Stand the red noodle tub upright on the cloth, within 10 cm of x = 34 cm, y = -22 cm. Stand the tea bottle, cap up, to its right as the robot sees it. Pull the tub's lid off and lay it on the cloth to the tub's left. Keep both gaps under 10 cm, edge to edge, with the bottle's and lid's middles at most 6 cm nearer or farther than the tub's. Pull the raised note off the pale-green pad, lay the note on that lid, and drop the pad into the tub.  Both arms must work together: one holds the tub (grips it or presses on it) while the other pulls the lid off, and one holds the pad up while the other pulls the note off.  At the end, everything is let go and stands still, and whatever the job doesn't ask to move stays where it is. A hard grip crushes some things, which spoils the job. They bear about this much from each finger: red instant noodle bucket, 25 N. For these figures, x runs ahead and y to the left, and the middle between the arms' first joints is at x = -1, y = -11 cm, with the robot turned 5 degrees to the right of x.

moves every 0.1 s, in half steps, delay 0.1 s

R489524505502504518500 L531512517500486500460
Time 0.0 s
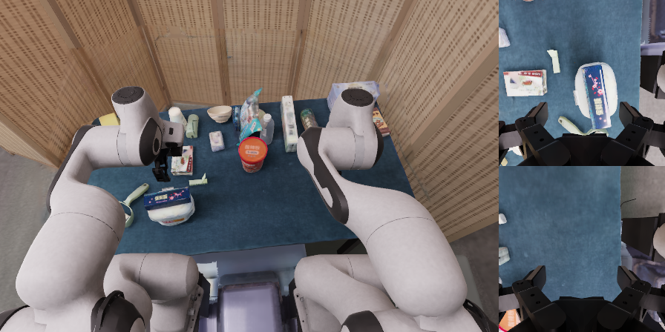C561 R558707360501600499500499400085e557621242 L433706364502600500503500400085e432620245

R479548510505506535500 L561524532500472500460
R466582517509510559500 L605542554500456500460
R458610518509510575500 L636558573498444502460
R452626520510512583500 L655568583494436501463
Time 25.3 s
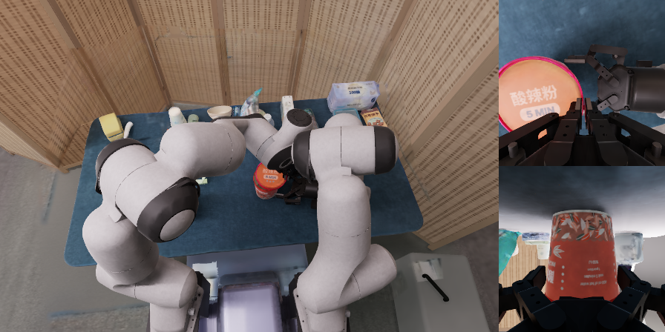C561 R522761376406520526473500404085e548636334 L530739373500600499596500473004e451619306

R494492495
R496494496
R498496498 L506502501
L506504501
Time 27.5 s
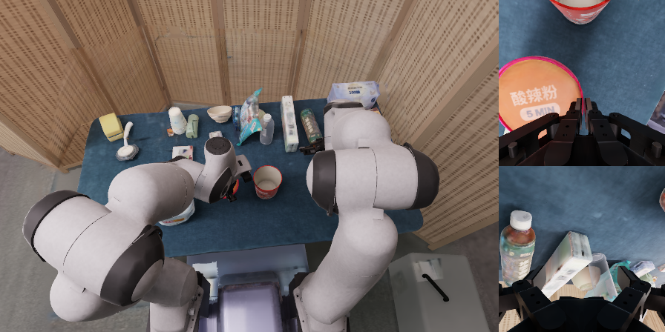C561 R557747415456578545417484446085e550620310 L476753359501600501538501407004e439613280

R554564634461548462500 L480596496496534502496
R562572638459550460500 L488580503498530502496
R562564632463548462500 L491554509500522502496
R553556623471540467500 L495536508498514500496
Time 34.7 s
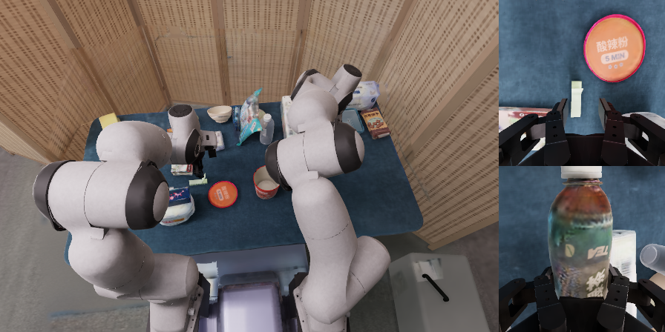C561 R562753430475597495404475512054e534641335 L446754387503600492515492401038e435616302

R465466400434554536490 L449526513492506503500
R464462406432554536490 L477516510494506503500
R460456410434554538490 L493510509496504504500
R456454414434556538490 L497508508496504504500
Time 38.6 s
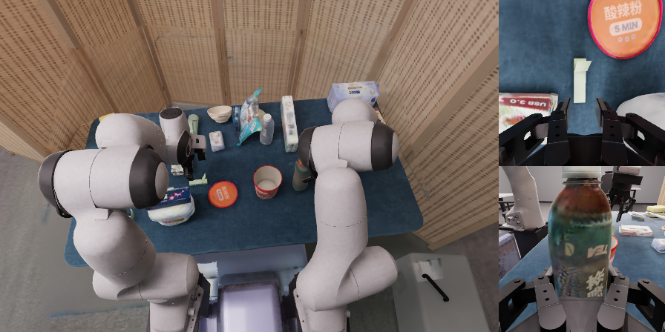C561 R545748380407526475474501597054e552642341 L437764387501599487513487402031e433619311

R500520500 L504584504
R500516502 L501556510
R500512502 L501534514
R500508504 L500520518
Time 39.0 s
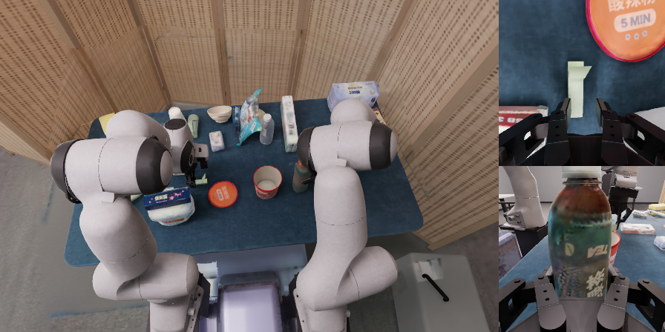C561 R545750380407526474474502597054e552643342 L438774384501599486513486402031e433623318

R500506504 L500514518
R500506504 L501512516
R500506504 L499512512
R500506504 L499510508
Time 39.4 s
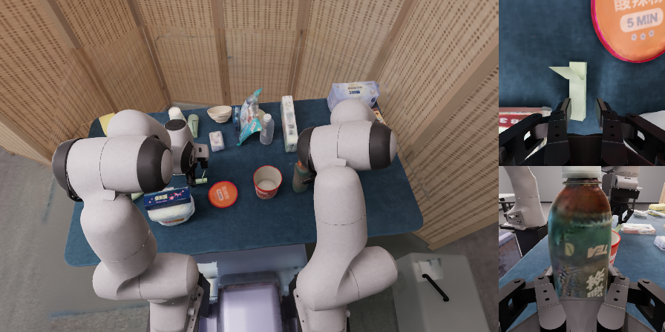C561 R545750380407526474474502596054e552644342 L438775386501599488514488402031e433623320

R500506504 L500510502
R500506504 L500506500
R500506502
R500506502 L500494500
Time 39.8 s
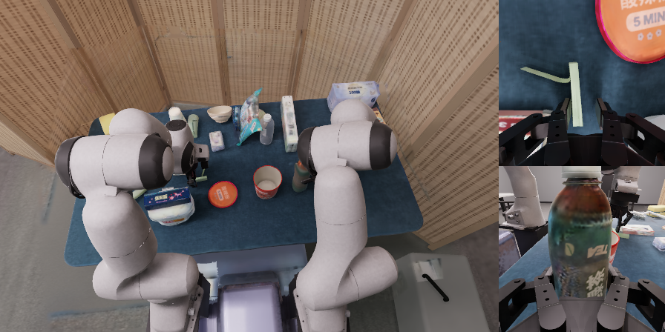C561 R545750380407525475474501597054e553644342 L438777387501599487514487402031e433624322

R500506502 L500492500
R500506502 L500492500
R500504500 L500492498
R500504500 L500494498
R500504500 L500494498
R500504500 L500494498
R500504500 L500494498
R500504500500500498518 L500494498500500500469
R500504500500500498518 L500494496500500500469
R500504500500500498518 L500496496500500500473
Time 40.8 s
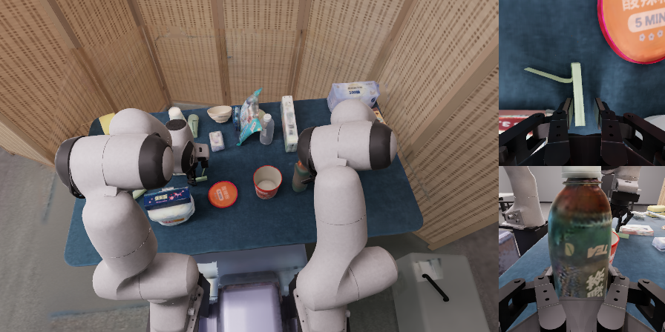C561 R544750380407525475474500597057e553644342 L438776387501599488514488402022e433624322

R500504500500500500512 L501498494500500500483
R500504496 L499500492500500500490
R500504496 L499500492498500500490
R502502496 L499500494500500500490
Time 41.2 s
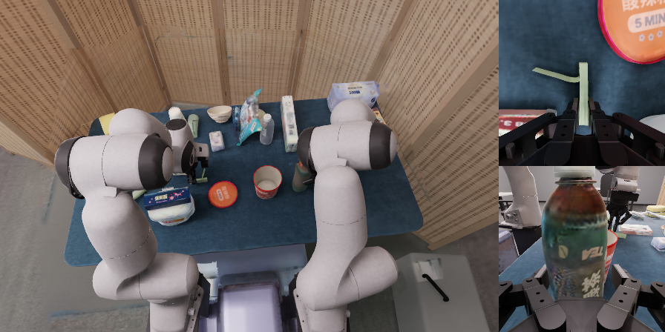C561 R544751381407526475475500597072e552644342 L438776387501599488514488402010e433624321

hold
hold
hold
hold
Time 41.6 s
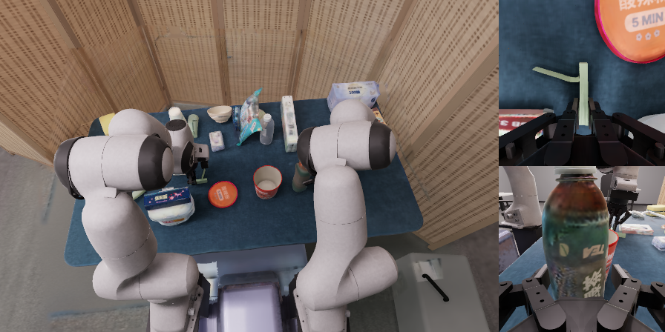C561 R544751380407526475474500597072e553644342 L438776386501599488514488402010e433624321

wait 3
R531484507 L499468506
R563470514 L499436510
R577424517502498500500 L505396514510504499490
R579382515502496500500 L510366517520506500490
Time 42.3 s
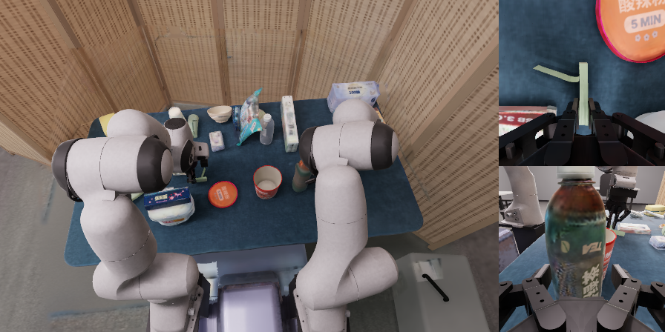C561 R548749382406526476475499597072e554644342 L438772388501599489514489401010e433622317

R549342511504492500500 L523362514532512501490
R516316503504490500500 L536368505542516502490
R463312507508486503500 L544386498548520502490
R425318507512484503500 L544402498554520503490
